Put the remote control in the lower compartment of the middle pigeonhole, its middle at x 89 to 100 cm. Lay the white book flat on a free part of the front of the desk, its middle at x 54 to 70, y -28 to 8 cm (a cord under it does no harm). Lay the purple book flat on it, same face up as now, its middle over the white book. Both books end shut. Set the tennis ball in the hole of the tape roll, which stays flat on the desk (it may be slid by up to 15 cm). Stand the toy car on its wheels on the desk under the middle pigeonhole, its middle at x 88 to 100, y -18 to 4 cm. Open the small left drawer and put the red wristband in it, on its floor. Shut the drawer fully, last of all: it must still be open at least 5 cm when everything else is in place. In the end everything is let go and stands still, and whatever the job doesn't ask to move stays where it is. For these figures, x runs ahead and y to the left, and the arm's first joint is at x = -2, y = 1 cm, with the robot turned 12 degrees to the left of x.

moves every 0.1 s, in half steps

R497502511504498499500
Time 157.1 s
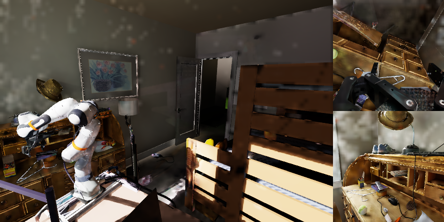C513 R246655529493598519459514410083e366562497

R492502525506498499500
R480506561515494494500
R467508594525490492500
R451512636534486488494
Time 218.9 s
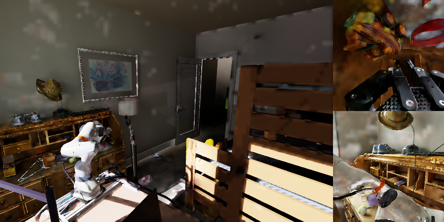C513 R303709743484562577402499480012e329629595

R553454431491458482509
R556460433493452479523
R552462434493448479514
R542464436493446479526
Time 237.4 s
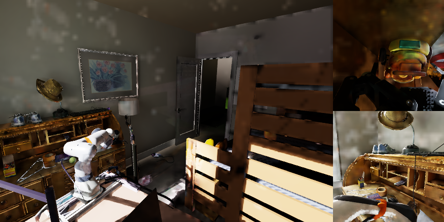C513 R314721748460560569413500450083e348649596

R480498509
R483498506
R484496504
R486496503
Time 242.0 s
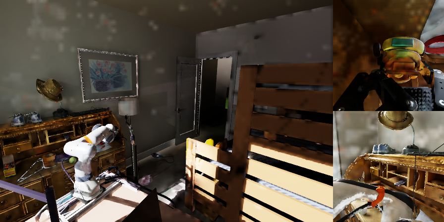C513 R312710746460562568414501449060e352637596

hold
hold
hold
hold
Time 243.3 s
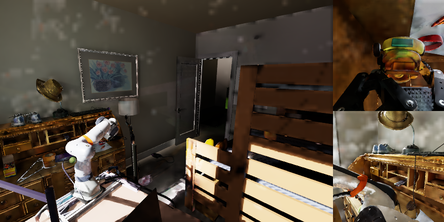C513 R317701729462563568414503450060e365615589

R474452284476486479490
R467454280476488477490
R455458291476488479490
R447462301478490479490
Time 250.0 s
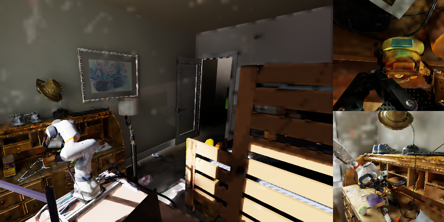C513 R188711671457575550429507429060e279614564

R437546544506504507490
R446542532506504507490
R454540522505504505490
R460532514505502505490
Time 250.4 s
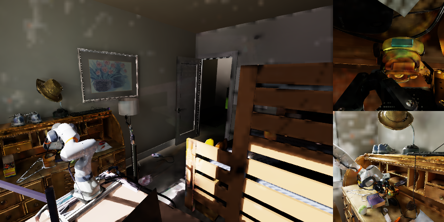C513 R184717675457575551429507430060e278623565

R463524509505502505490
R466514506503502505490
R470508505503502505490
R474506504503504503490
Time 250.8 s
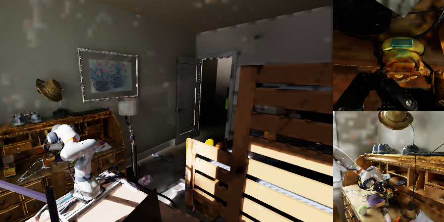C513 R183718675457574551429507430060e277627565

R476506504
R476506504503504503514
R476506502503502503514
R480504501503500503514
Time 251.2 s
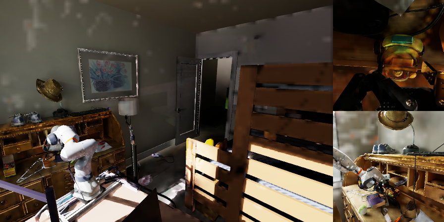C513 R181719675457574552428507431071e276629565

R486500501501500504507
R493494504
R499490506
R503492505
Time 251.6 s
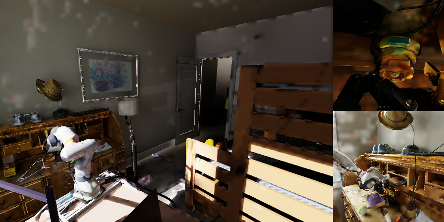C513 R180720675456573553428507431074e276631565

R505494503
R504498501
R504500499
R504500499
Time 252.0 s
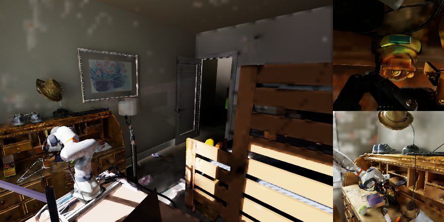C513 R180719676456573553428506431074e276631565

R504500499
hold
R501500496
R501500496
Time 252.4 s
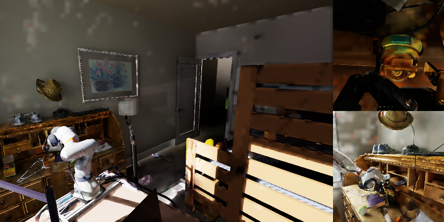C513 R180719676456573553428506431074e276631565

R501500494
R501500494
R501500496
hold
R504498499
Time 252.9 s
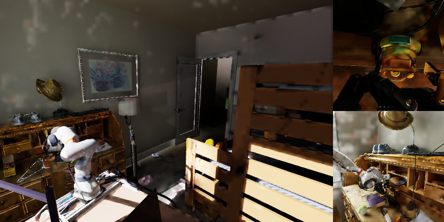C513 R180719676456573553428506431074e276631565

R504498499
R504498499
R501498498
hold
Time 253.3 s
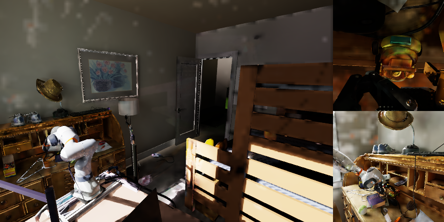C513 R180719676456573552428506431074e276631565

hold
hold
hold
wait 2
R501494498502500500506
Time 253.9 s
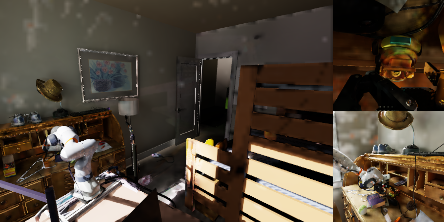C513 R180719675456573552428506431075e276630565

R504490493502500500506
R516476480502500500508
R525464467
R542454453498500499500
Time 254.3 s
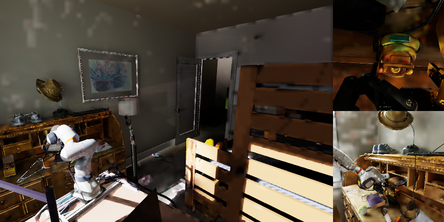C513 R182716674455572554428507431083e277625564

R558448441
R588448423490504494500
R616452410484508492500
R646458397478512487500
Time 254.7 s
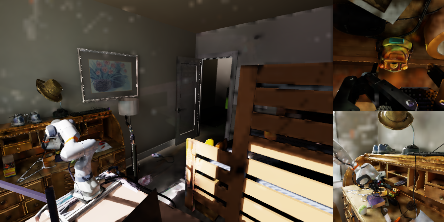C513 R191710665458574552427506432083e280609561

R664462386474512486500
R676468379471514484500
R681472373469516483500
R681480373467516481500
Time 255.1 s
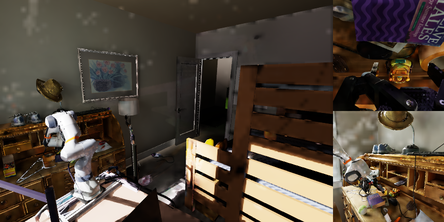C513 R213707650466583545424504435083e289588554

R682484375467518481500
R679486380465522484500
R673488384465524484500
R654486397468524487500
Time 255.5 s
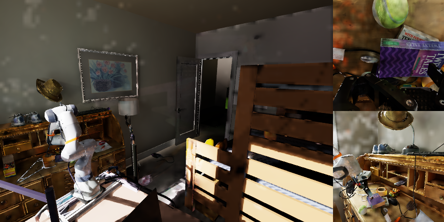C513 R238707633478592533420503440083e298574544

R632486410472522488500
R595484436480518493500
R568486457485516496500
R536486481491512498500
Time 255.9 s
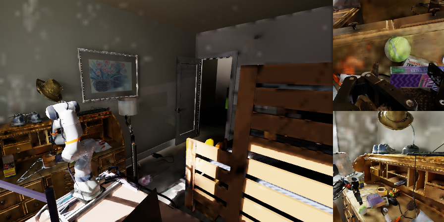C513 R253706622484596525417501444083e306567538

R518488498496510499500
R506488507498508500500
R499488513498508500500
R498488517498508500500
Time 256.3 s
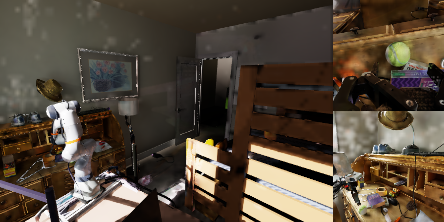C513 R254706620485596524417500444083e308566537

R498488517498508500500
R496488517498508500500
R494492516
R493496512
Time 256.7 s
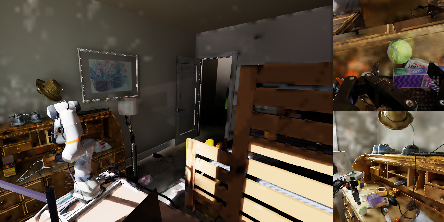C513 R255705622485596523415500447083e308566537

R494500508
R497504503
R500506502
R500506502
R502506501
R500506502
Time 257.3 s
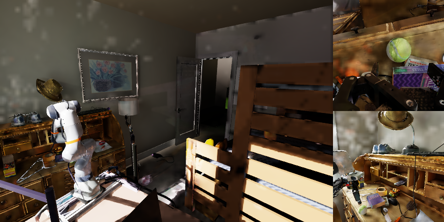C513 R254704622485596523415499447083e308566537

R500504502
R500504502
hold
hold
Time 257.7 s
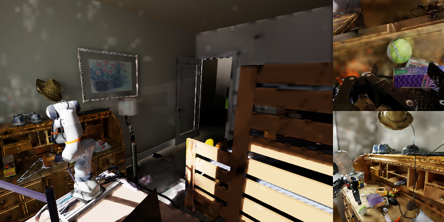C513 R254705622486596523415500447083e307566537

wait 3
R498512500
R496526501
R492552502
R490576502
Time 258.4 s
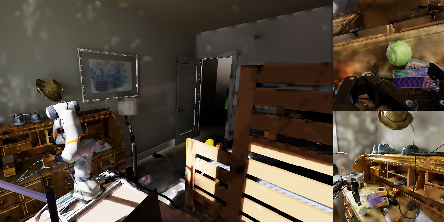C513 R254708622486596523415500448083e305568539

R490584509
R492584516
R491570521
R489556523
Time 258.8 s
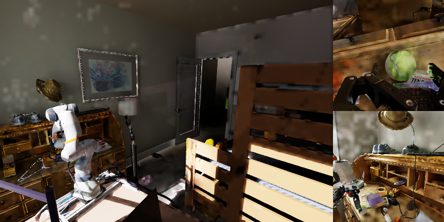C513 R253720622487596523414500448083e299574545

R491538521
R492526516
R495512512
R496504507
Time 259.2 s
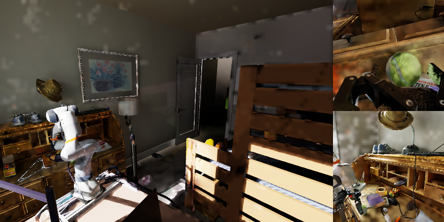C513 R252724624487596523414501448083e297577549

R497500505503498503460
R497498503503498503460
R499498502503496503460
R500500502500496502460
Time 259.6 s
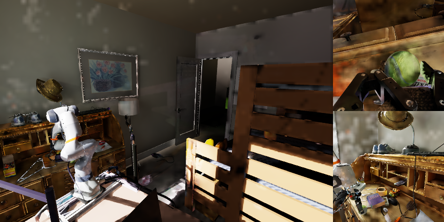C513 R251724624486596524414500448061e297577549

R503500503500498502460
R502500501500498500460
R502500500500500500460
hold
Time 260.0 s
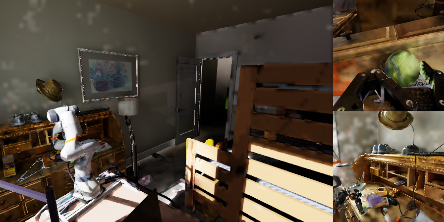C513 R252724625485596524415500447061e298577549

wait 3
R500488498
R499476496
R497442497
R493408496
R470390495500496502490
R451384493501494504490
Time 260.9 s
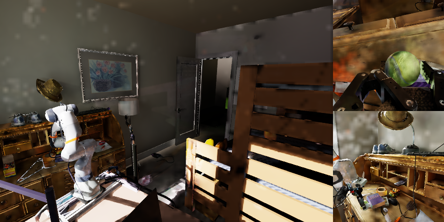C513 R249715627484595526416501446061e298574545

R418404500501488506490
R390428512504484507490
R361452530506480509490
R342470543508476508490
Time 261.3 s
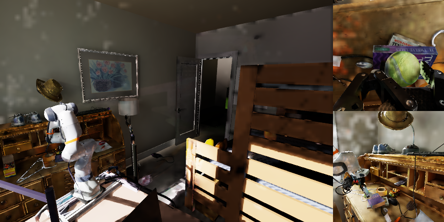C513 R232702629476593528421498439061e299572541

R327488550510474506490
R323502558510474506490
R320516563509476504490
R318524565509476504490
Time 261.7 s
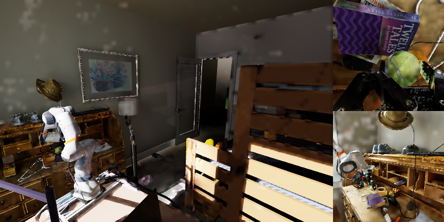C513 R207700634468590529429498430061e291580545

R329526560509480502490
R341528557507482502490
R378524548506486501490
R409518539504490501490
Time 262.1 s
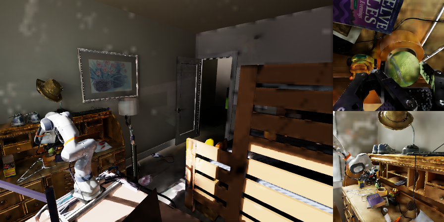C513 R186704639463588530436499424061e282593550

R444510530
R468504522
R483498514
R490496509
